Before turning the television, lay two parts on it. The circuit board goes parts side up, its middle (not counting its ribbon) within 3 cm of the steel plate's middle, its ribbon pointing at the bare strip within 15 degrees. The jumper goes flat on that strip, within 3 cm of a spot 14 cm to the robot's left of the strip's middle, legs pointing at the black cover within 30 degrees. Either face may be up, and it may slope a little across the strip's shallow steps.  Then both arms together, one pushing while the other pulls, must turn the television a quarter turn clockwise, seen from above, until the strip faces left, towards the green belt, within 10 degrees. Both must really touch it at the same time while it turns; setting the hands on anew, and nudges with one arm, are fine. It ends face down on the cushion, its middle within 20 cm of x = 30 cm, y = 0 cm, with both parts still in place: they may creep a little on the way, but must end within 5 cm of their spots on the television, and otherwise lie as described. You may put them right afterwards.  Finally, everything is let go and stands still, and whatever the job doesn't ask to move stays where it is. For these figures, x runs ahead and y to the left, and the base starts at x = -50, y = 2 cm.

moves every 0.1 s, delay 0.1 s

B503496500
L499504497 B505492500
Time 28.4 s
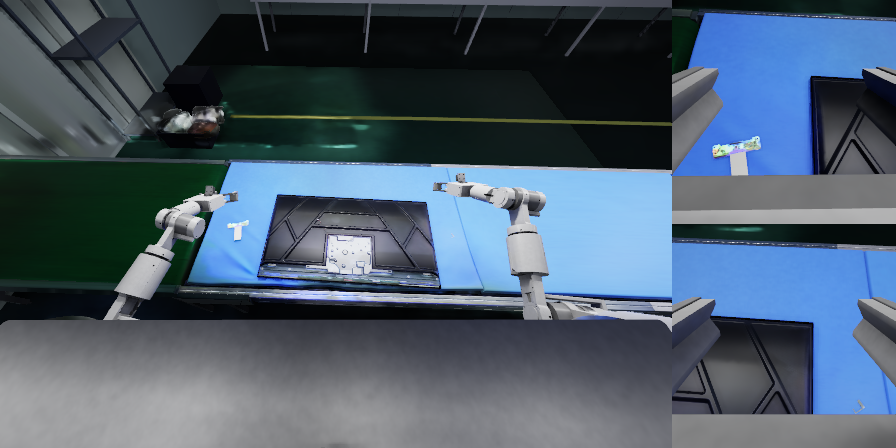C560 R618687406501569572600499500076e620639268 L389693401504564577600497497076e381641258 E500560

L499504497 B508488500
L499504497 B510485500
L499504497 B511484500
L499504496 B512484500
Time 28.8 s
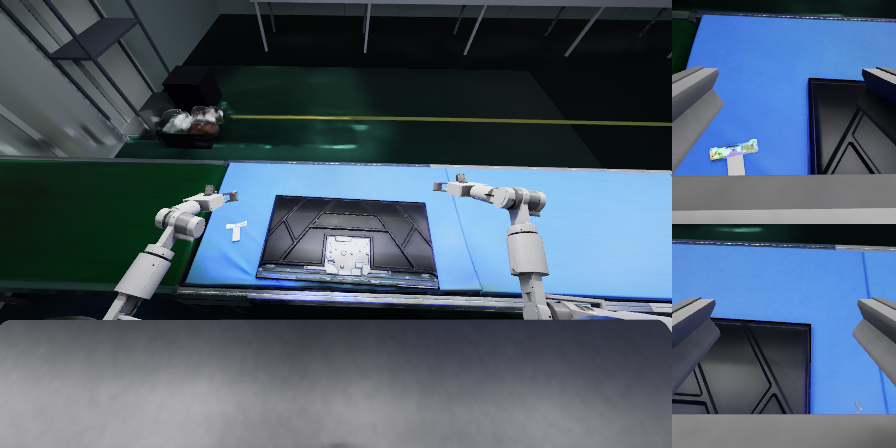C559 R610683405501569572600499499076e612635267 L381689401504564577600497497076e372637258 E500560

L500503497 B512484500
B512484500
B512483500
B512483500
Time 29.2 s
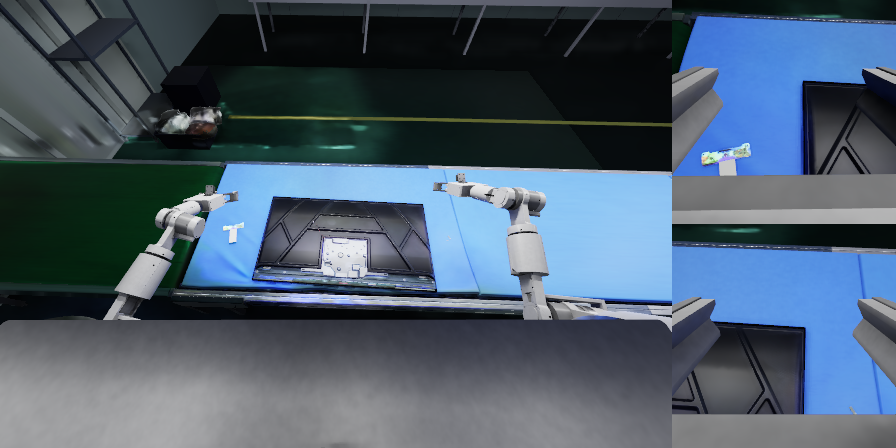C559 R616685408501569572600499500076e619637270 L387692403504564577600497497076e379639260 E500560

B512483500
B512484500
B511484500
B511484500
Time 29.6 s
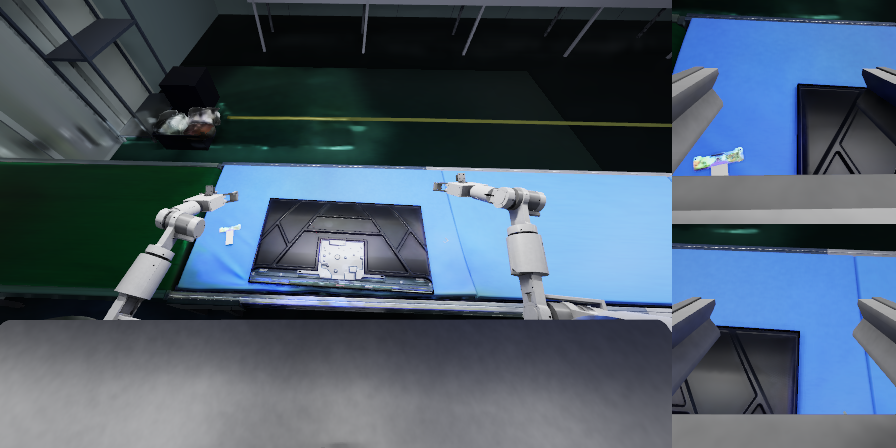C559 R616691410501569572600499500076e619643272 L387697403504564577600497498076e380645260 E500560

B511484500
B512484500
B512484500
B512484500
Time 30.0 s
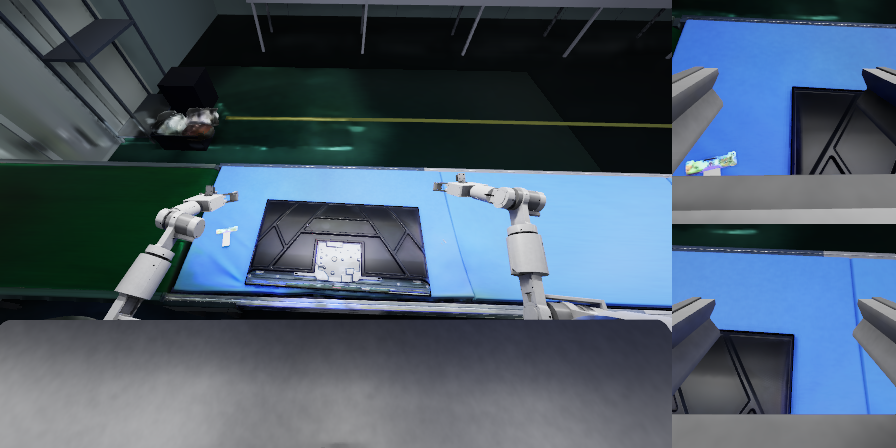C560 R614685407501569572600499500076e617637269 L385691401504564577600497497076e378638258 E500560

B512484500
B512483500
B512483500
B512483500
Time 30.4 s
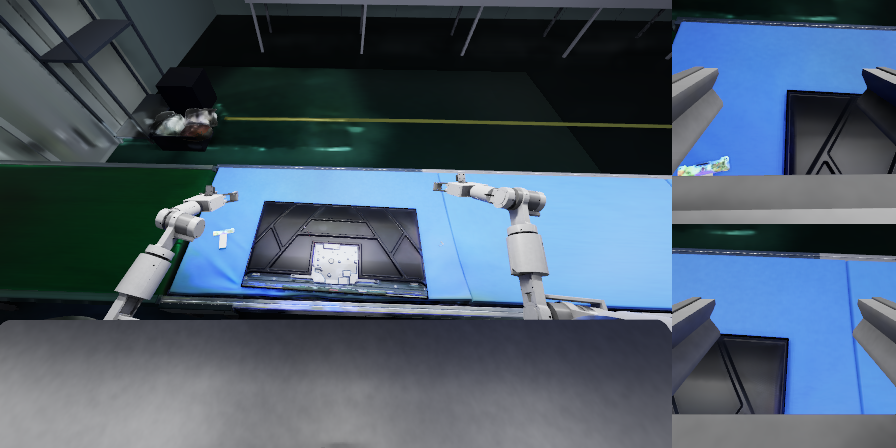C559 R613683410501569572600499500076e616635271 L384689404504564577600497497076e377637260 E500560

B512484500
B511484500
B511484500
B511484500
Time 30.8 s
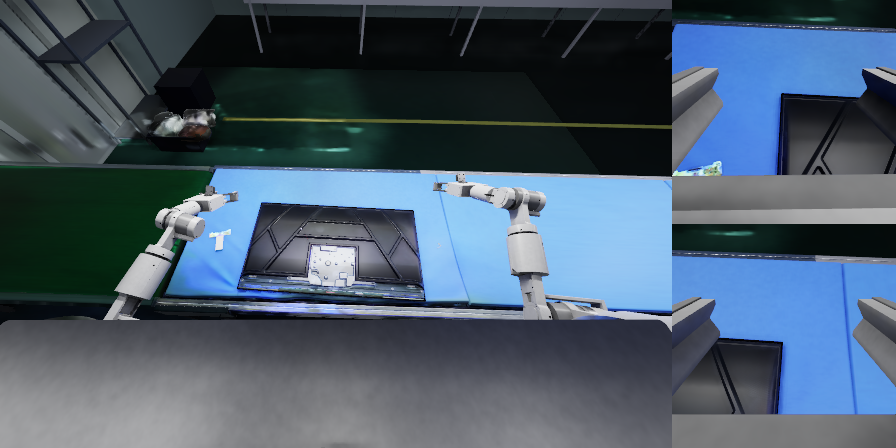C559 R617684408501569572600499500076e619636269 L388691402504564577600497497076e380638259 E500560

B512484500
B512484500
B512484500
B512484500
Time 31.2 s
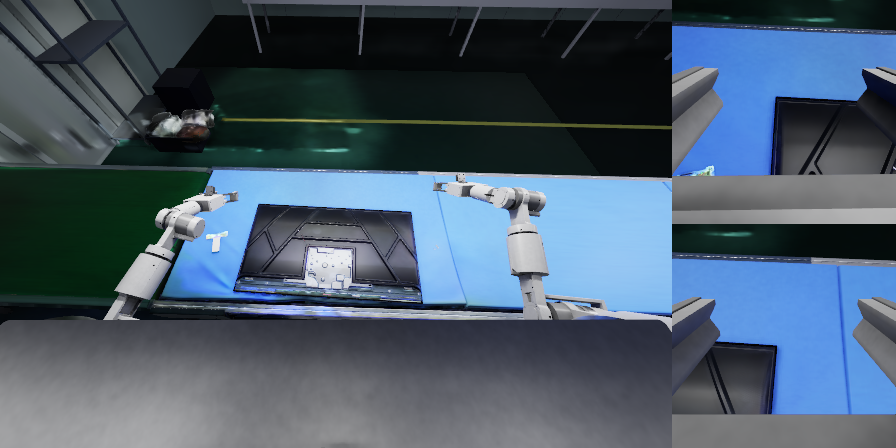C560 R618687407500569572600499501076e621639269 L388693400504564577600497498076e382641257 E500560

B509488500
B506492500
B503495500
hold
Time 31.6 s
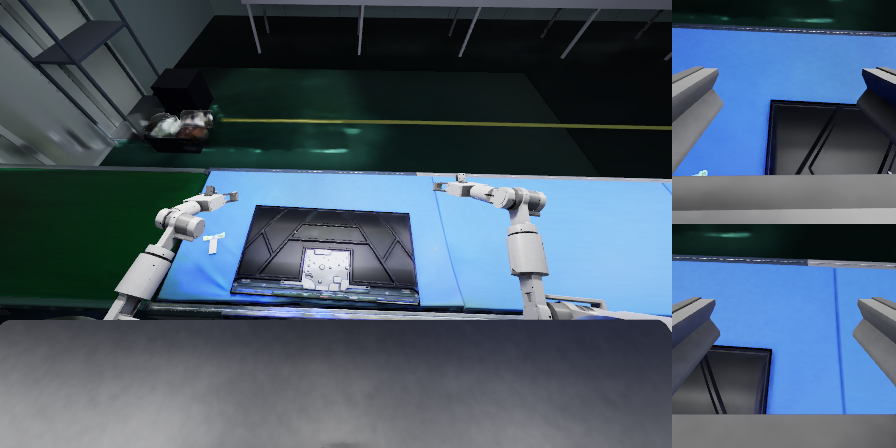C558 R610684413500569572600499502076e615636275 L381691404503564577600497499076e376638260 E500560

hold
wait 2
R501500499499497499500 L497499499499502501500
R501501497498494497500 L494500497498503502500
R504502494497487494495 L487500493496506503500
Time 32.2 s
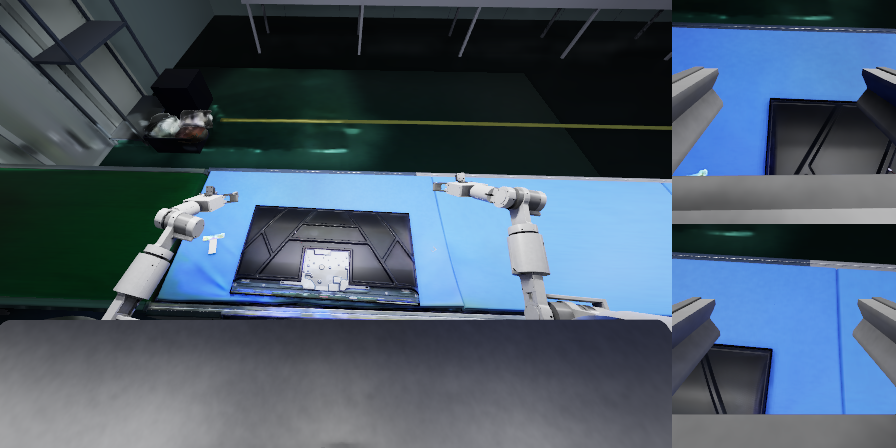C558 R610684413498569572600497505076e618636276 L380691403503565576600498497076e373638260 E500560

R506504490496482492494 L483500490495510504500
R510505488494478491491 L475499486493513507493
R509506486493475490495 L471500483491516508493
R510505487493474489493 L468499481490518509491
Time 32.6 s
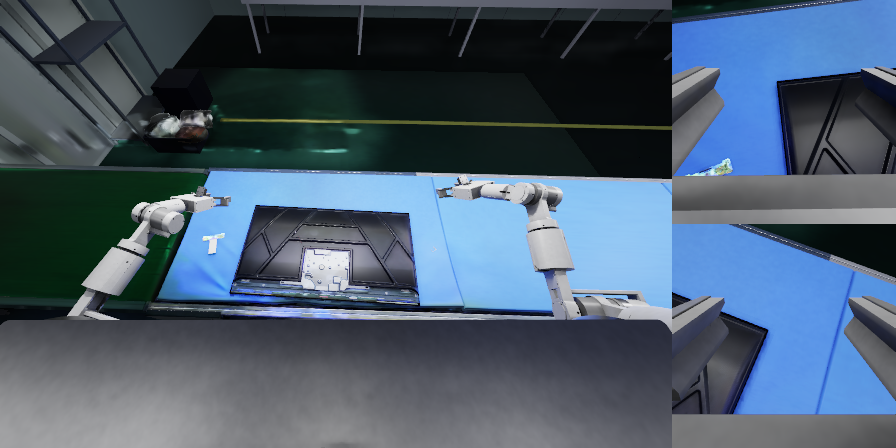C558 R612686409487575565593486534067e632632278 L373692398510572569598505481071e356632262 E500560

R509506486493474489495 L466498481489518509500
R510504487493474489493 L466499481489518509495
R510505487493474489500 L466499482490517509500
R509504487494474489493 L467498482490517509494
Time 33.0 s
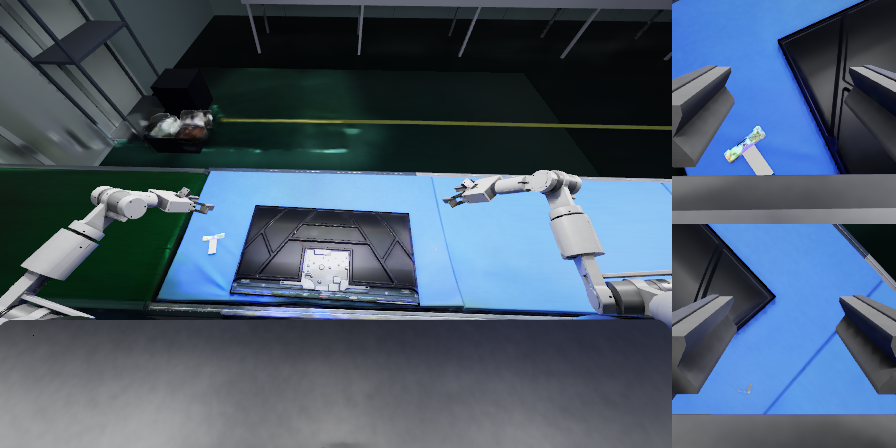C558 R615689403478584549568477569059e647625285 L360692389517583553587512453063e333619268 E500560

R509505487494475489495 L467498482490518509500
R510505487493475489492 L467498482490518509494
R509504487493474489500 L467498481489517509500
R509504487493474489493 L467497482489517509494
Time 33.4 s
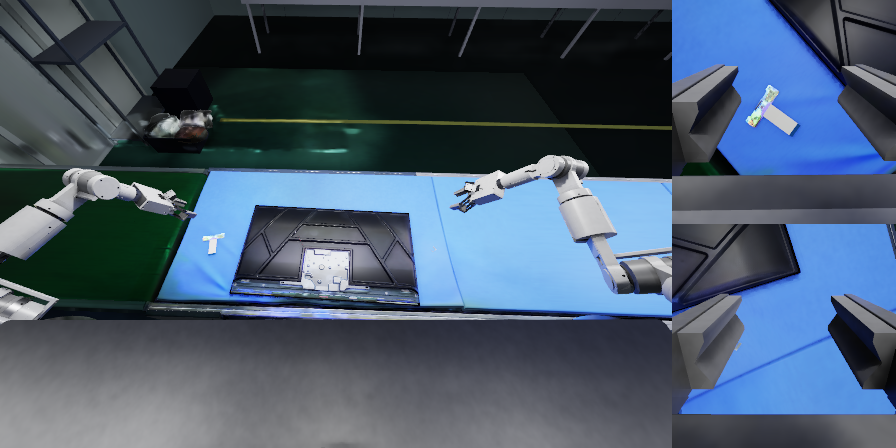C558 R619692397477592532532476592050e653618294 L346692380516593534569514429057e322607276 E500560

R509504487493474489500 L467497483490517508500
R509504487493474489492 L468497483490517508494
R509504488493474489495 L468498482490517509500
R509505488494475489493 L471498484491516508495
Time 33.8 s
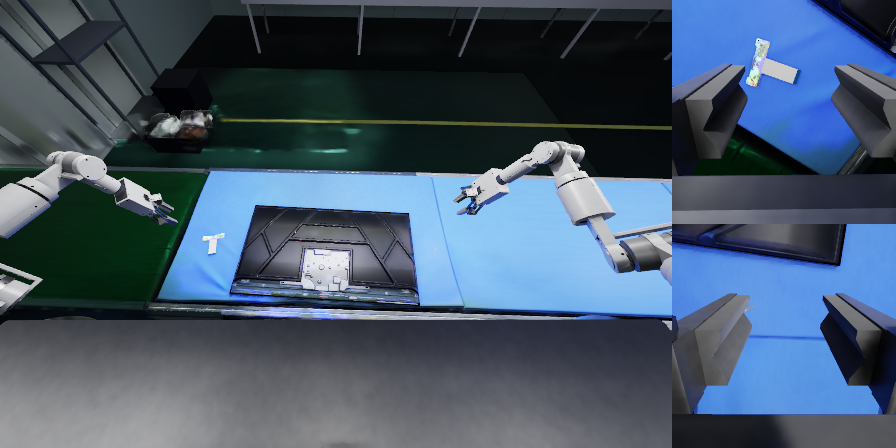C558 R622695391483598514489484598041e653613304 L333692372511598515546509412050e317598284 E500560

R508505488494476489500 L473498486492514507500
R507504490494479491494 L479498489493511506500
R506502492495483493500 L483498491495509505500
R504501495497489495500 L489498495497506503500
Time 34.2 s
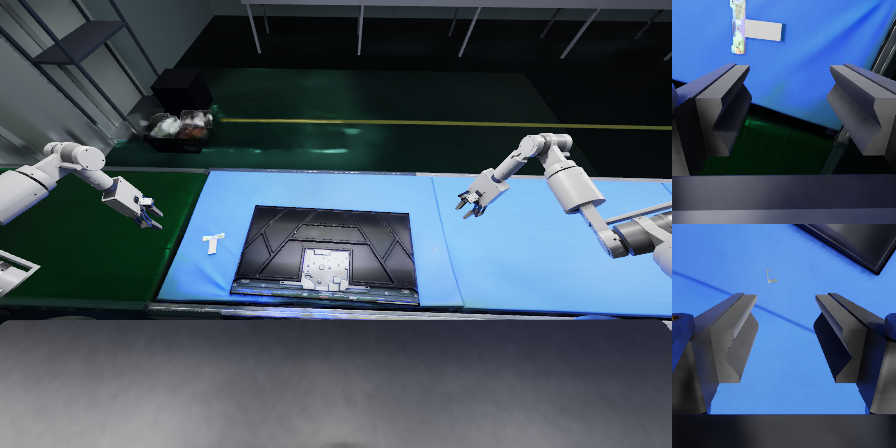C558 R626697386495600502455496589033e651610311 L323691366503600503527502404046e317594289 E500560

R502501497499493497500 L493499496498503502500
R500501498500497498500 L497499498
hold
hold
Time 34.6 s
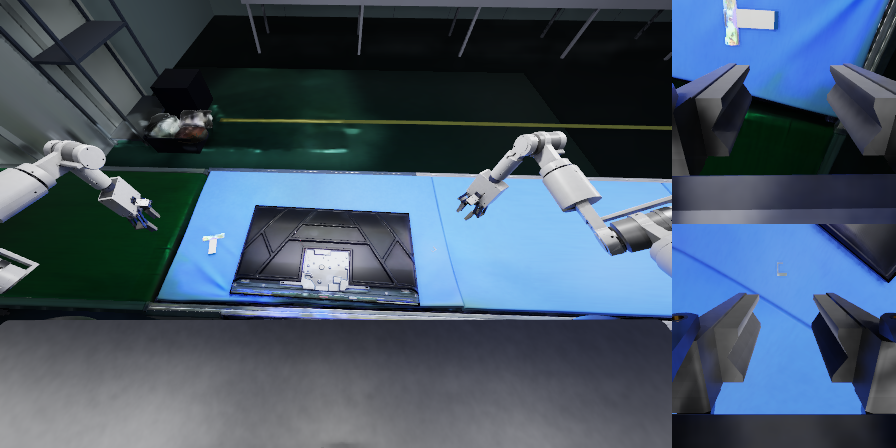C558 R627697385500600501448499585032e650610312 L320691365501600500523500403046e317593290 E500560

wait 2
R500506500e500506501 L500507500e501507501
R500514500e500513501 L500514500e501514501
R500517500e501519502 L501517500e498518501
R500518500e501521502 L500519500e498520501
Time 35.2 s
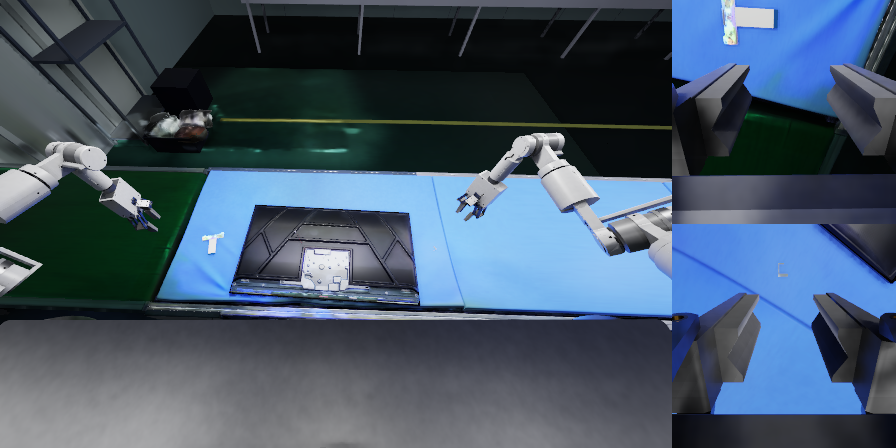C559 R632705379500600500449500586032e653617306 L325699364500600500521500402046e321601290 E500560

R500518500e500519501 L499519500e499519501
R500518500e500518501 L500518500e500518501
R500518500e502520502 L501517500e498519501
R500519500e502522502 L500519500e498520501
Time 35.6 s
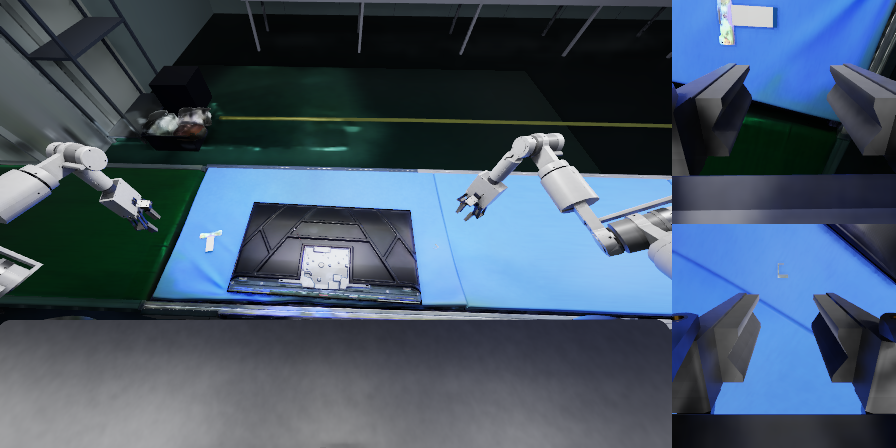C559 R631699379500600500449500586032e653611307 L324693363500600500522500402046e321595288 E500560

R500518500e501520502 L500519500e499519501
R500518500e500519501 L500518500e500519501
R500518500e500518501 L500518500e500519501
R500518500e500518501 L500518500e500518501
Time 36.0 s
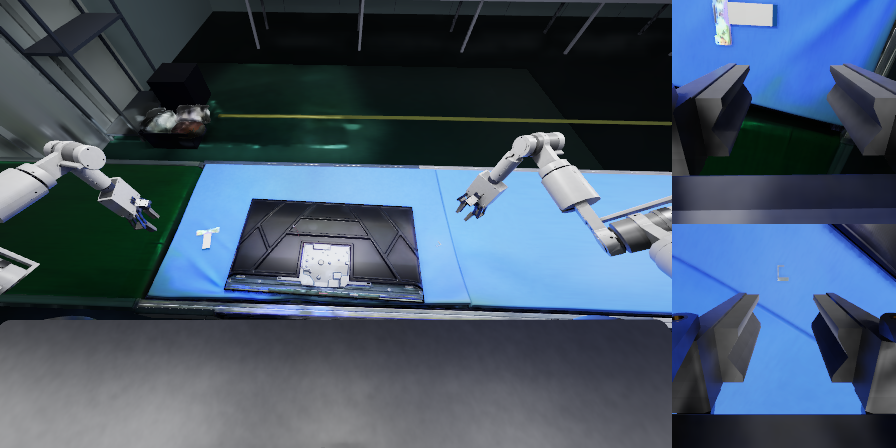C559 R628700380500600500448500585032e651612308 L321694361500600500523500403046e318596287 E500560

R500517500e501520502 L501518500e498518501
R501519500e502522502 L500519500e498520501
R500519500e501520502 L499518500e499519501
R500518500e500518501 L500518500e500519501
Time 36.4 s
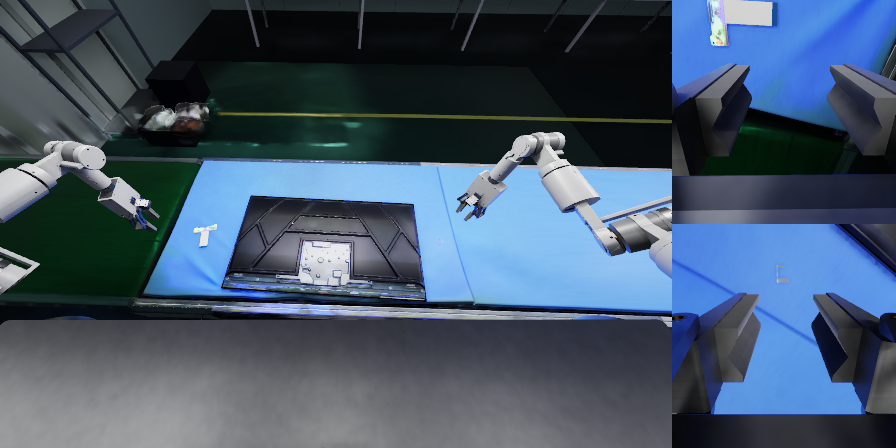C560 R629702375500600500450500586032e650614302 L322696363500600500521500402046e317597288 E500560

R500518500e499518501 L501519500e500519501
R500517500e501520502 L501518500e498519501
R500519500e502521502 L500519500e498520501
R500519500e500519502 L500518500e499519501
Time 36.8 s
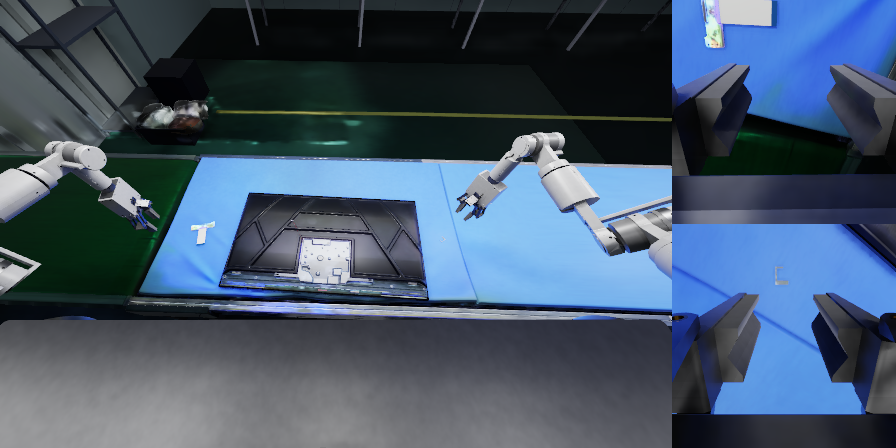C559 R630698381500600500448499585032e652610308 L323692363500600500522500403046e320594288 E500560

R500518500e500519501 L500518500e500519501
R500517500e501520502 L501518500e498519501
R500519500e502522502 L500519500e498520501
R500518501e501520502 L500518500e499519501
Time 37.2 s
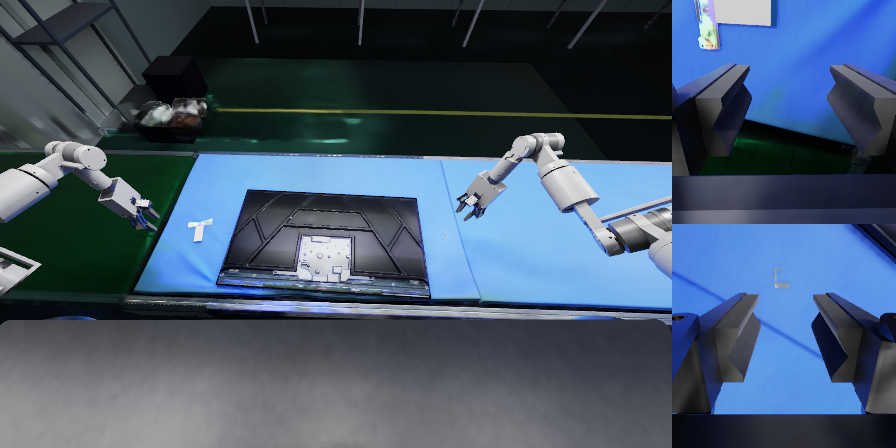C559 R631698380500600500449499586032e652610307 L323692364500600500522500402046e320594290 E500560

R500518500e500518501 L500518500e500518501
R500518500e500518501 L500518500e500518501
R500517501e501520502 L501518500e499519501
R500519500e502521502 L500519500e498520501
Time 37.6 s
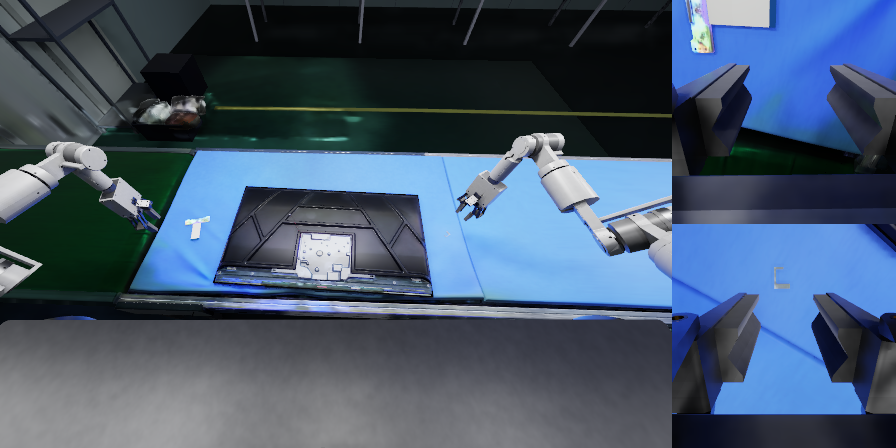C560 R633701375500600500449499586032e654613303 L326695361500600500521500402046e322597287 E500560

R500518500e501519501 L500519500e499519501
R500518500e500519501 L500518500e500518501
R500518500e499519501 L500518500e500519501
R500518500e500518501 L500518500e500519501
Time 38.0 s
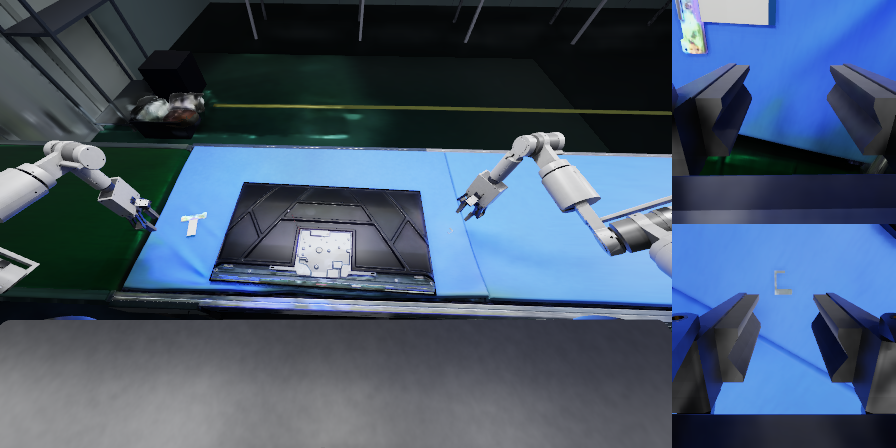C559 R633699378500600500450500586032e655611305 L326692366500600500520500402046e322594291 E500560

R500518500e500518501 L500518500e500518501
R500518500e500518501 L500518500e500518501
R500518500e499518501 L500519500e500518501
R500518500e500518501 L500519500e500518501
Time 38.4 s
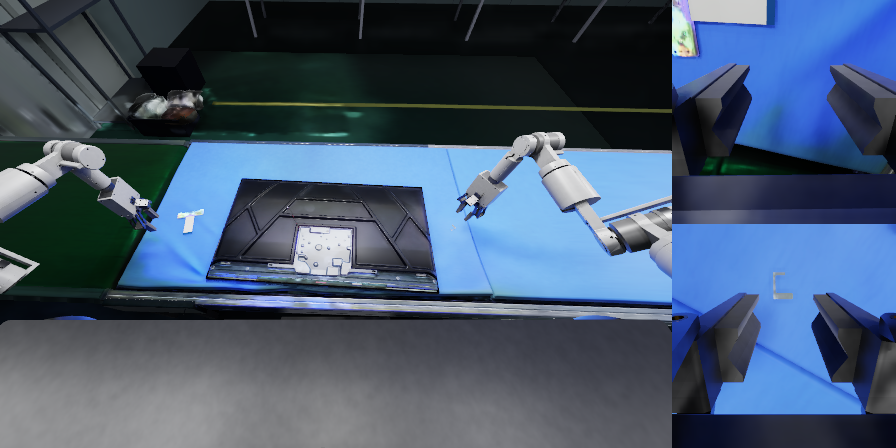C559 R632700380500600500449500586032e653613307 L324694365500600500521500402046e320596291 E500560

R500518500e501520502 L501517500e498519501
R500519500e502522502 L501519500e498521501
R500518500e501519502 L500519500e499520501
R501512500e500512501 L500512500e500513501
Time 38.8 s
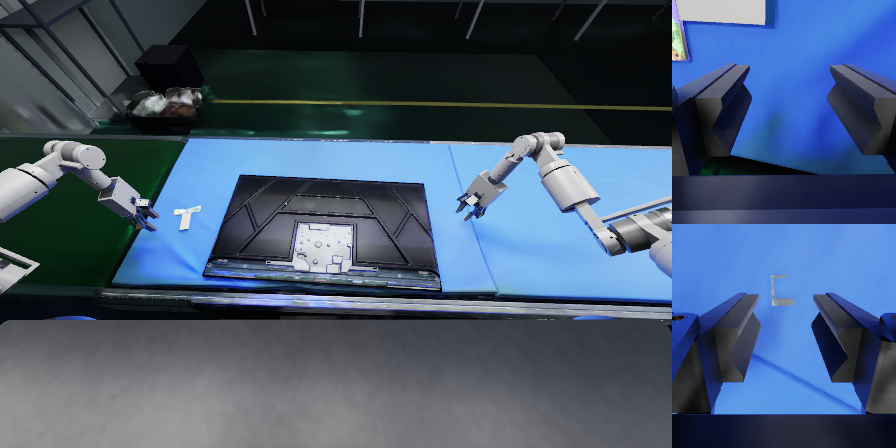C559 R630697380500600500449500586032e652609307 L323691364500600500522500402046e319592289 E500560

R500506500e501508502 L500505500e498507501
R500504500e500505501 L499504500e499504501
R500503500e500503501 L500503500e500503501
R500503500e500504501 L501503500e500504501
